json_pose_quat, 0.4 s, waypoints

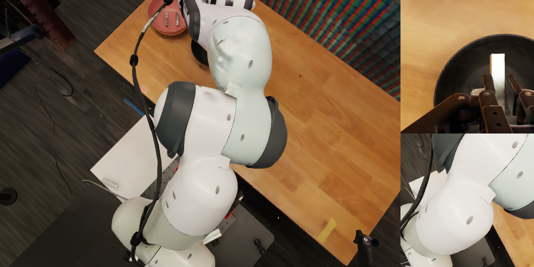R 520 332 116, -22 -7 -97, -33 94 0, 12. Camera 139 22 1006, 14 14 -98, 71 -71 0
{"arm": {"position": [0.520, 0.332, 0.116], "rotation": [0.116, 0.167, -0.979, 0.018], "gripper": 0.012}}

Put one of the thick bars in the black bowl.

{"arm": {"position": [0.550, 0.338, 0.055], "rotation": [0.134, 0.126, -0.983, 0.018], "gripper": 0.000}}
